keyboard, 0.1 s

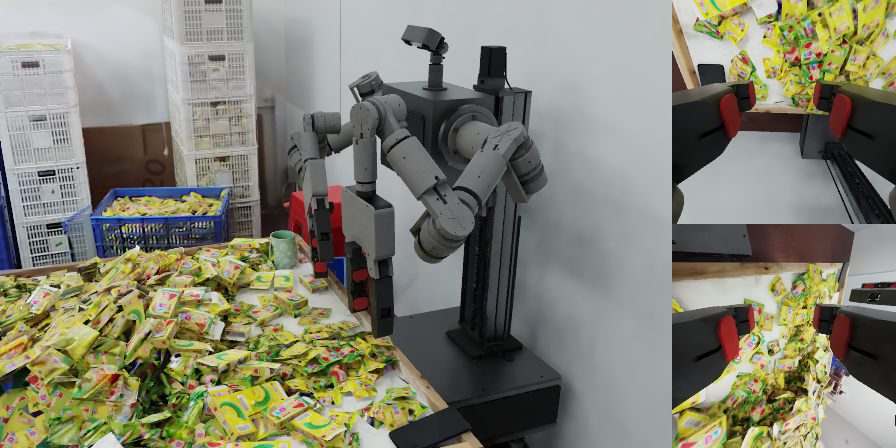R -35 744 1708, 11 73 -68, 13 -69 -72, 106. L 75 715 1352, 4 100 1, -32 1 95, 106. Camera 883, 0 34 94, 100 0 0

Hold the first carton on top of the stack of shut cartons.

R> d1 f1 s1
